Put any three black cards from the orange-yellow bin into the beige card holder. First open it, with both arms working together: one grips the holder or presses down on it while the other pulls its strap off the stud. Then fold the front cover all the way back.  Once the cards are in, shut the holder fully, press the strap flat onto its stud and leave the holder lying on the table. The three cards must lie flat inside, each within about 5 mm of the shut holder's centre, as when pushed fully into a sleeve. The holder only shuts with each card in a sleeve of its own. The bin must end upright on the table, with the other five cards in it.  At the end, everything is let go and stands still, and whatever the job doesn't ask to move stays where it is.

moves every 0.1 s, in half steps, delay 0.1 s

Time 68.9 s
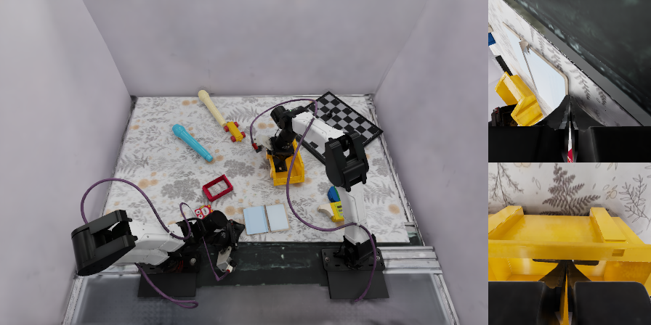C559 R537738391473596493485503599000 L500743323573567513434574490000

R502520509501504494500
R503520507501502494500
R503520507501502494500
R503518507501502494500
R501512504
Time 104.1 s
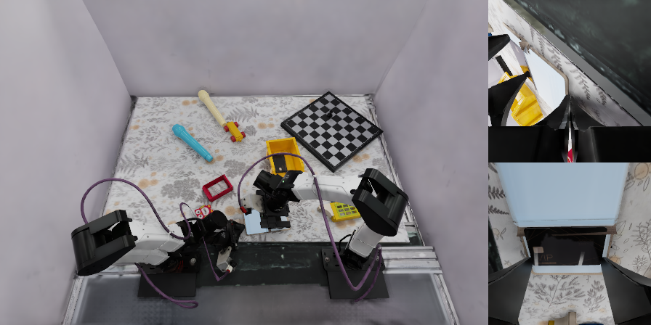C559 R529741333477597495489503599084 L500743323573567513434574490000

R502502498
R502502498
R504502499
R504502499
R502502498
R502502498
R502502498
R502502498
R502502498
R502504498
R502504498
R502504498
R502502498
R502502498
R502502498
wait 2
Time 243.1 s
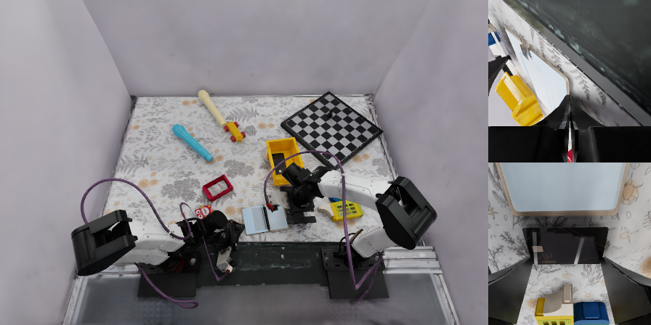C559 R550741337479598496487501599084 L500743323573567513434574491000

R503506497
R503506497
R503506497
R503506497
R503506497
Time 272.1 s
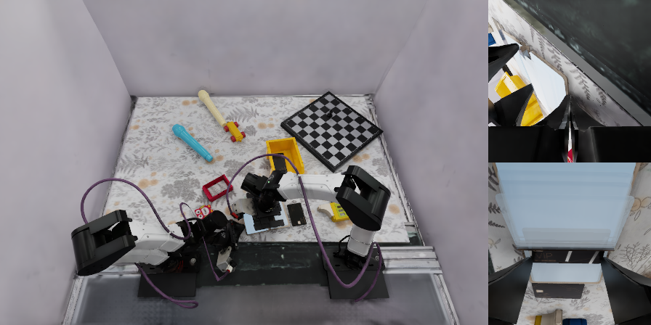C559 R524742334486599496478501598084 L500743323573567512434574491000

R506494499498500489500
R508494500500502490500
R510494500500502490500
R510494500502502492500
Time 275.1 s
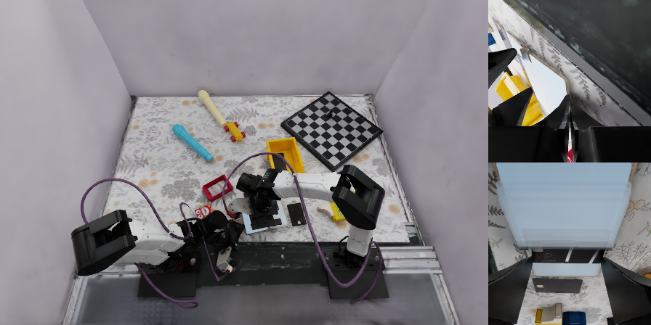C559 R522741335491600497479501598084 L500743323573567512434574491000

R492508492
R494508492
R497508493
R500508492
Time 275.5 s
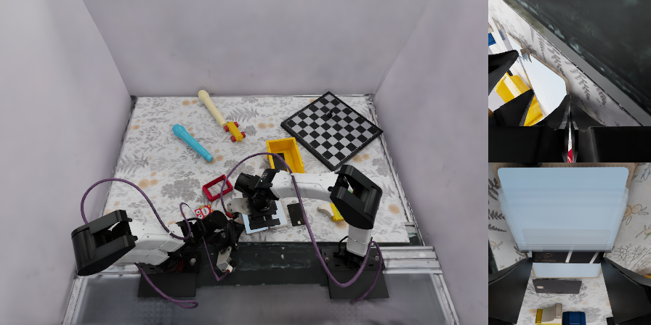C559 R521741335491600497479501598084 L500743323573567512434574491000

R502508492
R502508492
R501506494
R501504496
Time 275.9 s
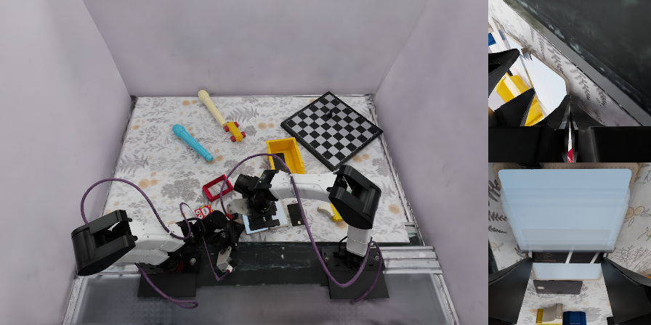C559 R521741334492600497479501598084 L500743323573567512434574491000

hold
hold
hold
hold
R502500500500502500514
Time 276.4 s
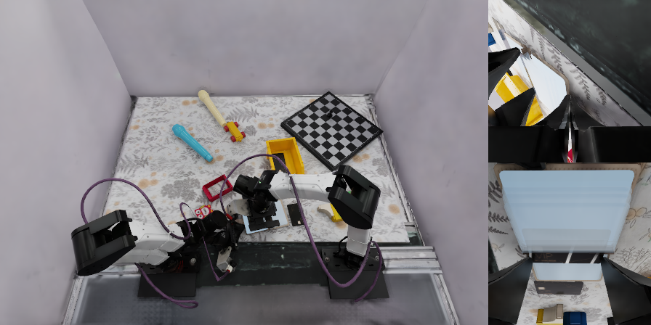C559 R521741334492600497479501598084 L500743323573567512434574491000

R502500500500502500508
R502500500500500500507
hold
hold
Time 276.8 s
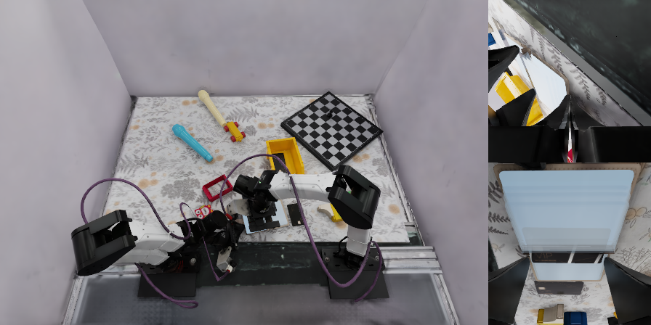C559 R521741334492600497479501598091 L500743323573567512434574491000

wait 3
R504496501
R504490501
R510486502500500502500
R514480503499500506500
R521476507497500514500
R524474503496498518500
R523474505495498521500
R510480502496496518500
R504484501496496518500
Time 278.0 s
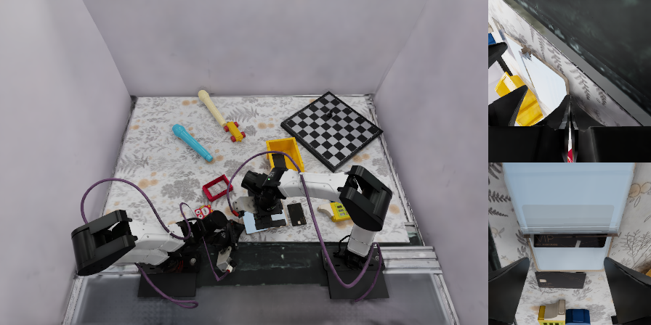C559 R526739334489599496481502598092 L500743323573567512434574491000

R502486502496494519500
R508484502496496519500
R507482506495496521500
R501482504497496520500
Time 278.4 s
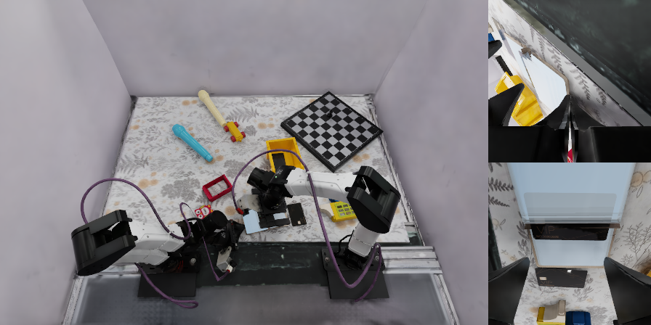C559 R528738335484598494480503598092 L500743323573567512434574491000

R496488501498496516500
R492492498499496512500
R492492498500496510500
R492492500500496510500
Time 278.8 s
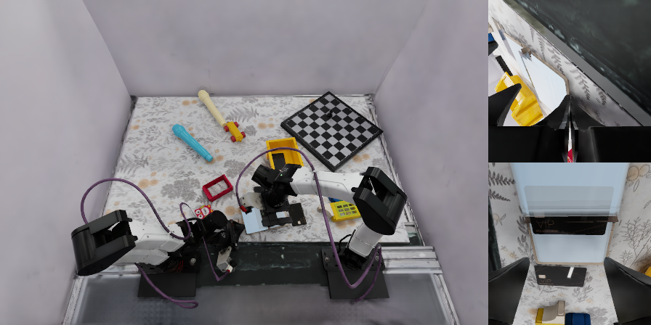C559 R529737335480598493480503598092 L500743323573567512434574491000

R494492501500496510500
R494492501500498508500
R496494501
R496498501
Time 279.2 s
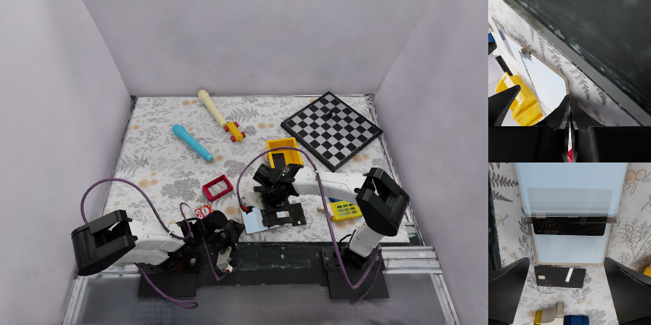C559 R528736335477597492479503598092 L500743323573567512434574491000

hold
hold
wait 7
R533500501500504500500
R563500504500508500500
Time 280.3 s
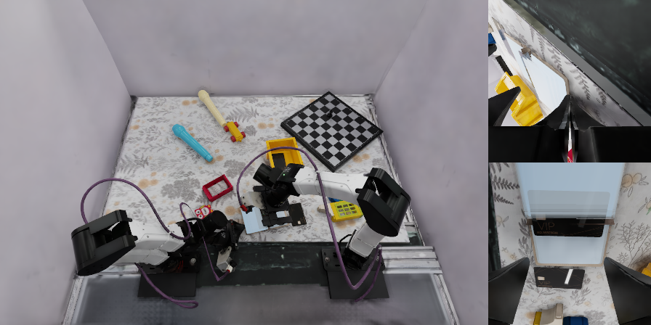C559 R528736335476597492478502598092 L500743323573567512434574491000

R561498504500508502500
R560490508501508504500
R554492504501504504500
R552498498
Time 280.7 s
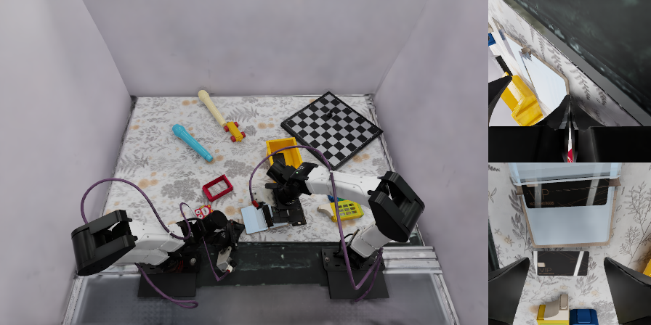C559 R538736336475597494485502599092 L500743323573567512434574491000

R548502499
R540506497
R538510494
R532510495
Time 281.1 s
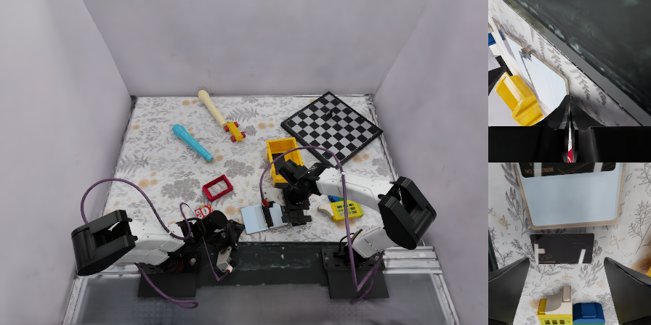C559 R546737337475597495487502599092 L500743323573567512434574491000

R523508497
R517508498
R513508497
R504510499
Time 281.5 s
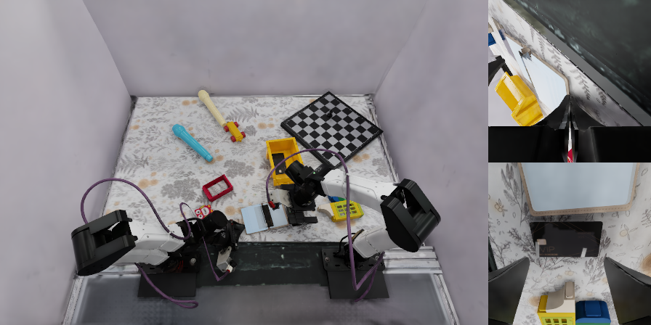C559 R551739336476597494487503599092 L500743323573567512434574491000

R500512500
R496514501
R496510501
R495506503
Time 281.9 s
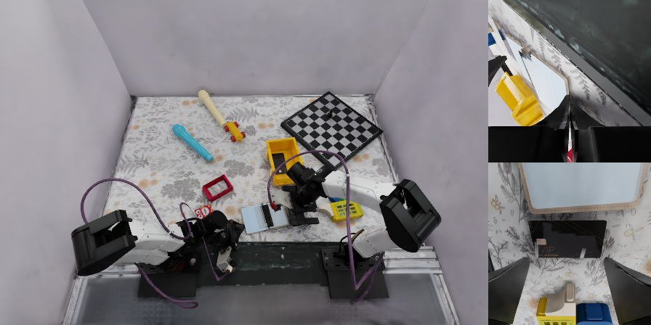C559 R551741336475597494486503599092 L500743323573567512434574491000

R496504501
R496504499
R497504497
R498504498
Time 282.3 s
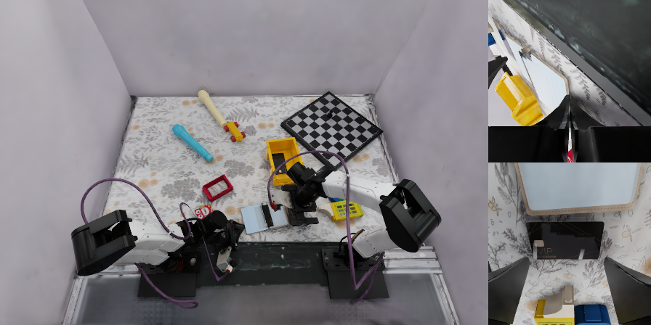C559 R551741337474597495486502599092 L500743323573567512434574491000

R498504498
R498504498
R500502498
hold
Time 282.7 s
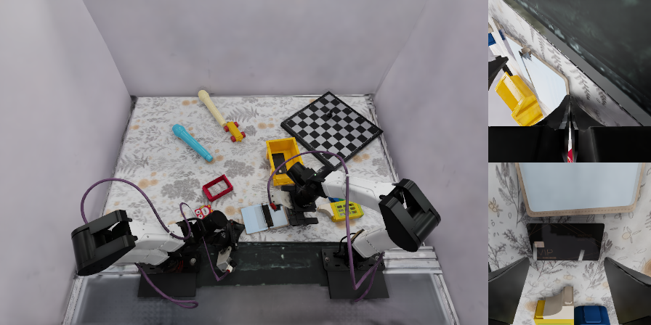C559 R551741336474596494485502599092 L500743323573567512434574491000

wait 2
R500502500
R500506498
R500508498
R500510498
R500510500
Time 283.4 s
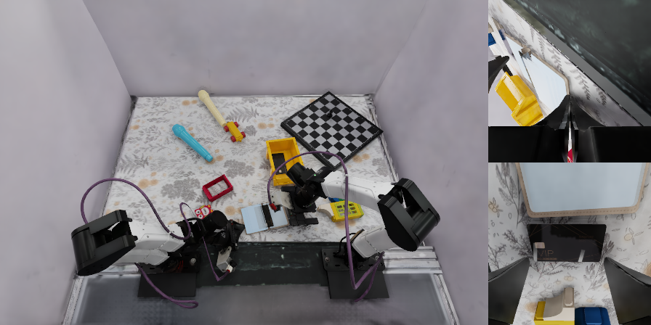C559 R551742336474596494485503599092 L500743323573567512434574491000

R500510502
R500510500
R500510500
R500508500
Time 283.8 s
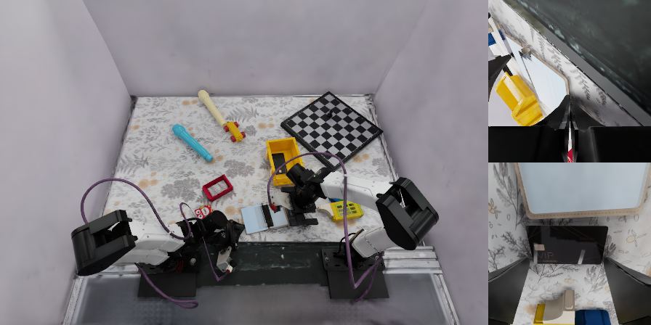C559 R551743336474596493485503599092 L500743323573567512434574491000

R500508500
R502508500
R502508500
R502508500
R500508498
R500508498
R500508498
R502508498
R502508500
R502508500
R500508498
R500508498
R500508498
R502508498
R502508498502502500500
R502508498
R500508498
R502508500
R502508500
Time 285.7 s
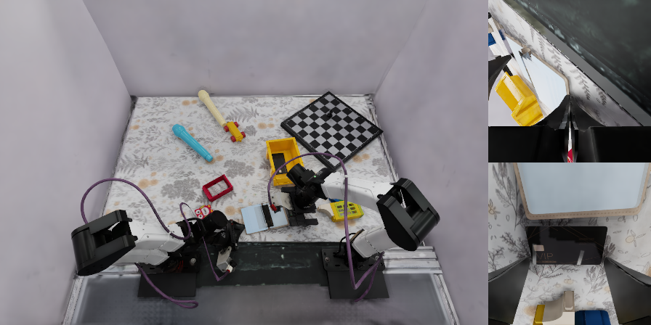C559 R551743336474596494485502599092 L500743323573567512434574491000

R502508500
R502508498
R502508498
R502508498
R504508499
R504508499
R504508499
R502508498
R502508498
R502508498
R504508499500502500495
R504508499500502500495
R505508497498502500495
R503508495498502498495
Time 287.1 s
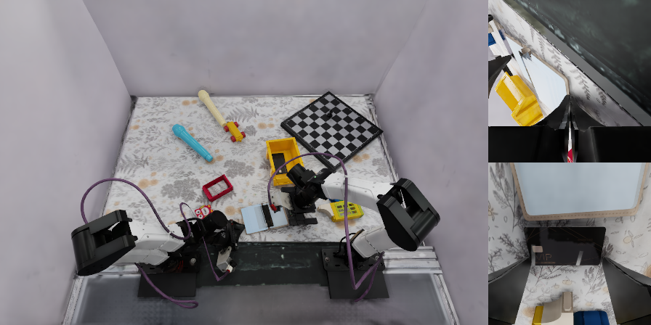C559 R551743337473596495485501599088 L500743323573567512434574491000

R503508495498502498495
R503508495498502498495
R505508497
R505508497
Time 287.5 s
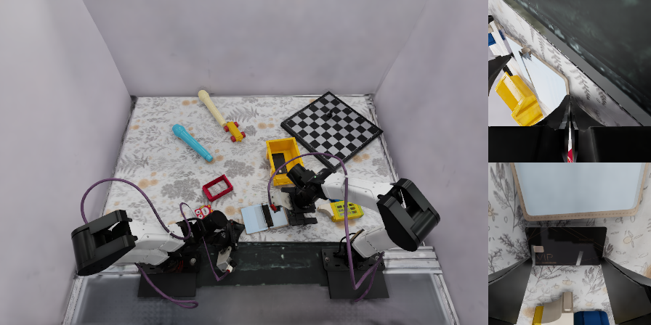C559 R551743337473596495485501599085 L500743323573567512434574491000

R505508497
R505508497498502498508
R505508497
R505508497
R505508497
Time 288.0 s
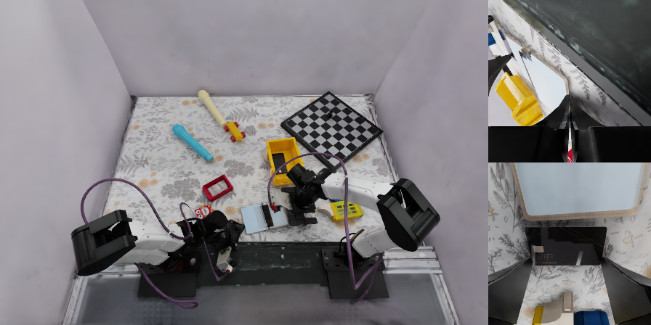C559 R551743337473596495485501599085 L500743323573567512434574491000

R505508497
R505508497
R505508497
R505508497
R505508497
R505508497
R505508497
R505508497
R505508497
R505508497498502498505
R505508497
R505508497
R505508497
R505508497
R505508497
R505508497
R505508497
R505508497
R505508497
R505508497
R505508497
R505508497
R505508497
R505508497
R505508497
R505508497
R505508497
R505500497
R505490497
R503480497
R501470496
R491458496
R481446502500500498500
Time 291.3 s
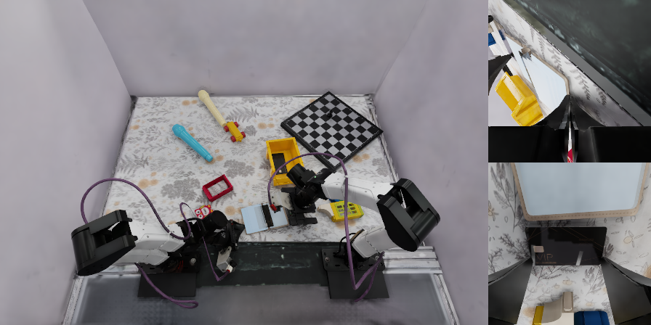C559 R551743336474596494485502599084 L500743323573567512434574491000

R457446511502496498500
R436452518504492499500
R433468515503492495500
R441482509502494492500
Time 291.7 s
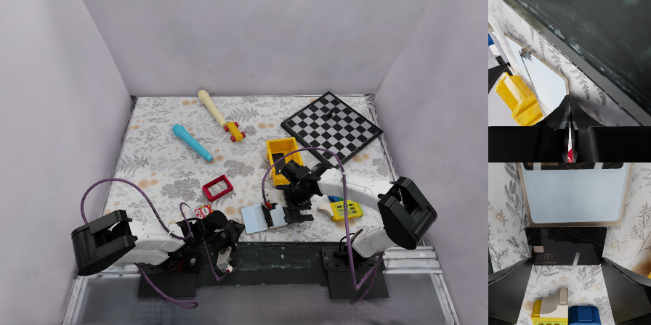C559 R544738337473596493481502598084 L500743323573567512434574491000

R462484506502498492500
R468484505504502493500
R472484504506504493500
R469486503505504495500
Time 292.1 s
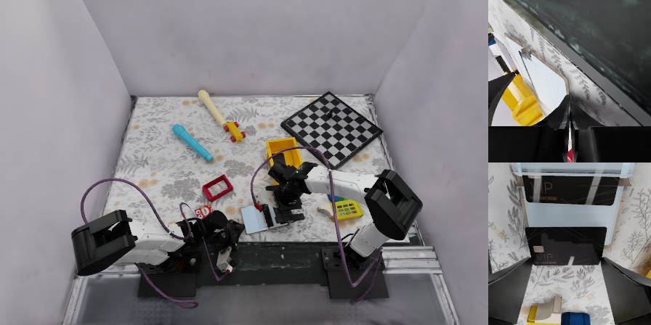C559 R538738337476597491477503597084 L500743323573567512434574491000

R474486504507506495500
R476486507507506497500
R475486511509506498500
R473486512508504500500
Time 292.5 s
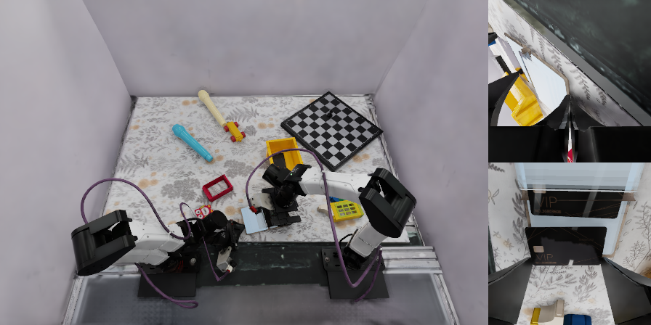C559 R536740335479597490477505597084 L500743323573567512434574491000

R470488514508504502500
R470490514508504502500
R474486515508504502500
R476484515508504502500
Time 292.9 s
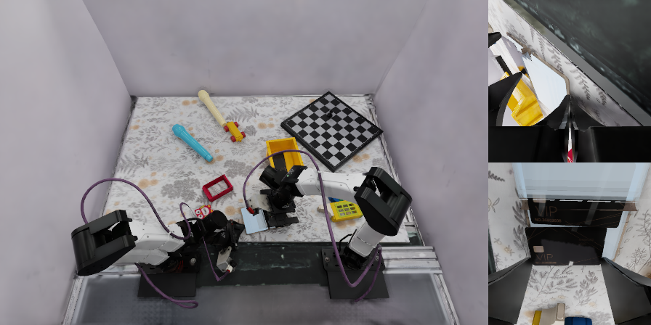C559 R534741335480598490478505597084 L500743323573567512434574491000

R478482515509502504500
R480482516509502504500
R480482516509502504500
R482482514508502502500
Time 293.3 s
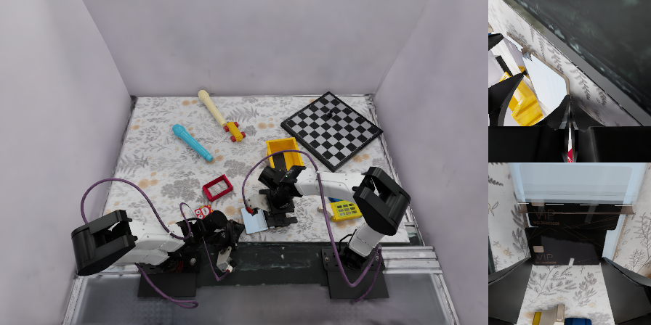C559 R533741335480598491478504597084 L500743323573567512434574491000

R485484511506502501500
R492488508
R500496502
R504498499
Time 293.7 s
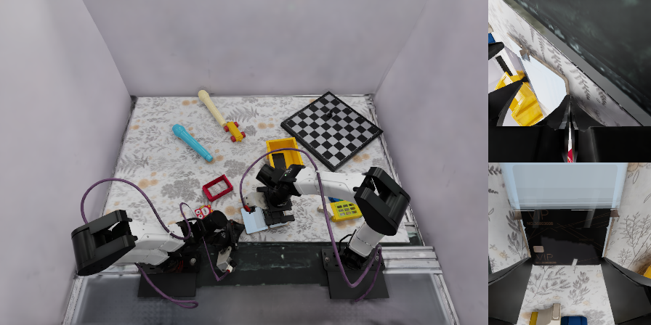C559 R531739337478597494479501598084 L500743323573567512434574491000

R502498498
R502500498
R502500498
R503502497
